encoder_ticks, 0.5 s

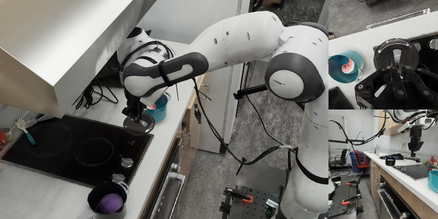R joints -2 7 -10 -115 -1 123 2, 563 -127 338, -1 -3 -100, 24 97 -3, 12. Camera 195 696 1176, 24 -71 -66, -95 -31 0
2024,2127,1931,737,2038,3442,2074,12

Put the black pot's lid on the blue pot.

1910,2262,1888,899,2104,3406,1872,0
